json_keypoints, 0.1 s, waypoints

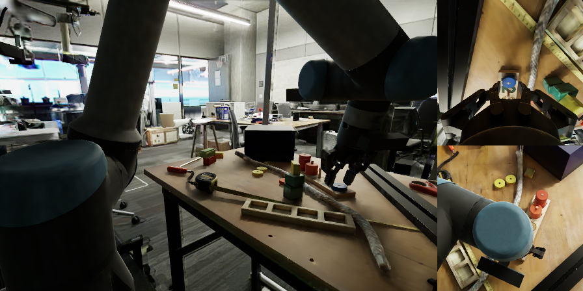R 572 -91 40, 13 26 -96, -89 46 1, 45. Camera -1 -319 250, 61 76 -21, 78 -63 -2
{"arm": {"points": [555.9, -121.9, 154.9, 600.4, -105.5, 40.0, 542.8, -75.5, 40.4]}}

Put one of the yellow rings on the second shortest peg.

{"arm": {"points": [557.4, -122.4, 180.2, 602.3, -105.9, 65.5, 544.7, -75.8, 65.7]}}
